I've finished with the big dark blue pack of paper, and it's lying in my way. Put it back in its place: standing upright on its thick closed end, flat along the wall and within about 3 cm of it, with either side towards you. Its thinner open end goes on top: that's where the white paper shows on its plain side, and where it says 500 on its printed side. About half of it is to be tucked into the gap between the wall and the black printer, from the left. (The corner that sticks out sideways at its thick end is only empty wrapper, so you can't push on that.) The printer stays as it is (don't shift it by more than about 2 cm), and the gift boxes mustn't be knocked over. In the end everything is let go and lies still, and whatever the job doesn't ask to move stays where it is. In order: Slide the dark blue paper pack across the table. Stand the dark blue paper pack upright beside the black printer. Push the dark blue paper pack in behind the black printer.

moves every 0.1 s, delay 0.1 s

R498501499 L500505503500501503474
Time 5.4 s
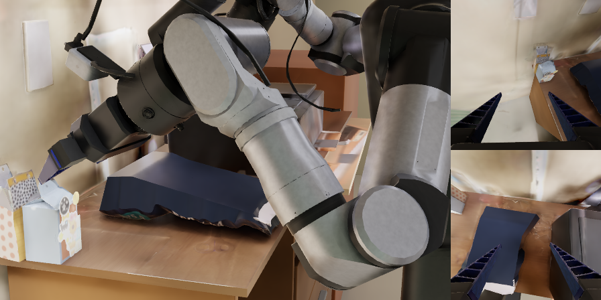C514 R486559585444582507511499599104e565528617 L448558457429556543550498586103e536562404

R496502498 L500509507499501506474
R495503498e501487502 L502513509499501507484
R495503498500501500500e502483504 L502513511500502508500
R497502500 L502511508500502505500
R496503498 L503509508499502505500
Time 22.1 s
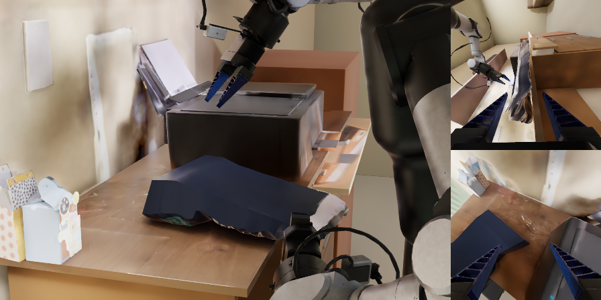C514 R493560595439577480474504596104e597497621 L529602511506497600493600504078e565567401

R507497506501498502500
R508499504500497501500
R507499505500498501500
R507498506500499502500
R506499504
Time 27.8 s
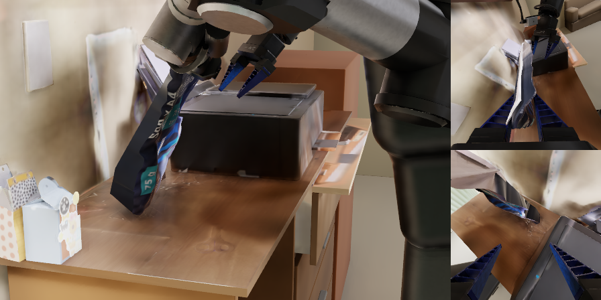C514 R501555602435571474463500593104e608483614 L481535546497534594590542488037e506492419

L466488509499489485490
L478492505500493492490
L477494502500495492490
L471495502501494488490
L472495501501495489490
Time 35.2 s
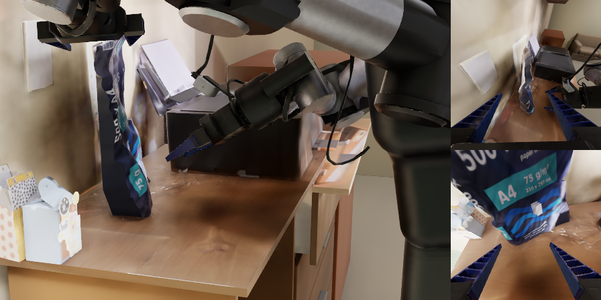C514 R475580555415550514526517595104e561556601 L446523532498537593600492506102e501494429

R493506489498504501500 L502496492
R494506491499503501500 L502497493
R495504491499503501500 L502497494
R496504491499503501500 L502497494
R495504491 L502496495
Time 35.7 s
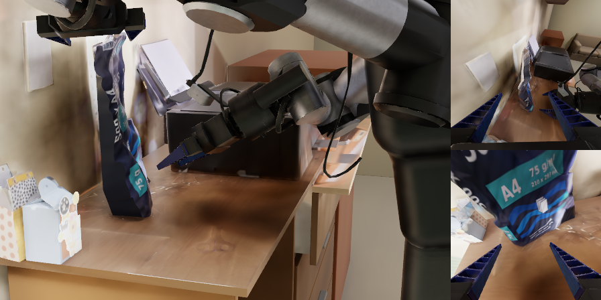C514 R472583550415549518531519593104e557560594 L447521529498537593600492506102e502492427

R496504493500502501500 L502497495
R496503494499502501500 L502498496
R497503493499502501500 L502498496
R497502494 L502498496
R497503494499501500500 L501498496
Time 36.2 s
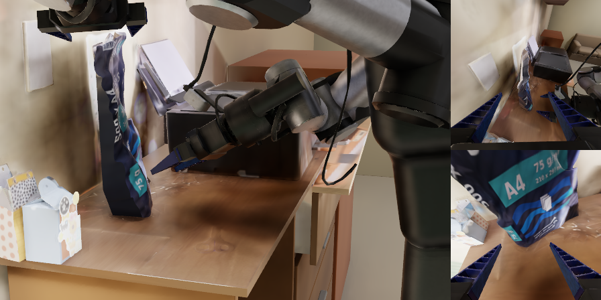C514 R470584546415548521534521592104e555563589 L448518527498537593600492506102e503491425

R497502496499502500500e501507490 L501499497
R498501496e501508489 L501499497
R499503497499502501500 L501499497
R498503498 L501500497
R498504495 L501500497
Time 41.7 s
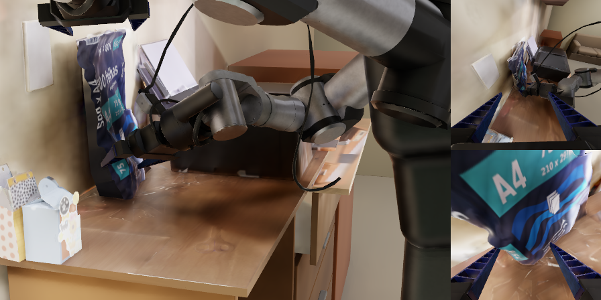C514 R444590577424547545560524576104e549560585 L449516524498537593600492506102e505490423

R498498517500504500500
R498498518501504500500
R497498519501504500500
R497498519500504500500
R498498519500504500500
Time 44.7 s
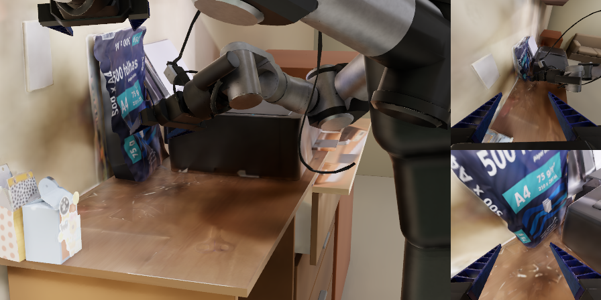C514 R461575596430547553568523569104e557556598 L449516524498537593600492506102e505490423

R517481486
R504492494
hold
hold
hold
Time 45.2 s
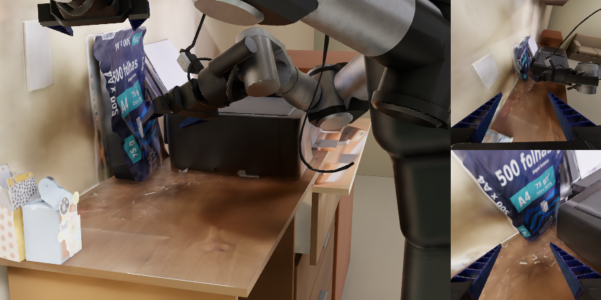C514 R465571593429547553568524570104e557556599 L449516524498537593600492506102e505490423

hold
hold
hold
hold
hold
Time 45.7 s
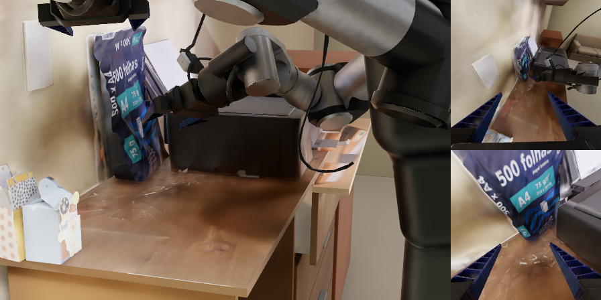C514 R465571593429547553568524570104e557556599 L449516524498537593600492506102e505490423

hold
hold
hold
hold
hold
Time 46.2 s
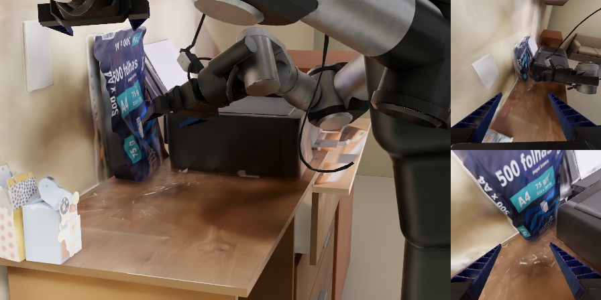C514 R465571593429547553568524570104e557556599 L449516524498537593600492506102e505490423

done
